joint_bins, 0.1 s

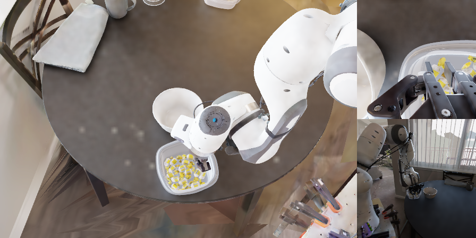R joints 17 38 -1 -126 -61 171 12, 509 175 29, 22 -11 -97, -88 41 -25, 23. Camera 163 580 1082, 38 -37 -85, -69 -72 0

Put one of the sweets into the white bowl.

128 128 128 128 128 128 128 68
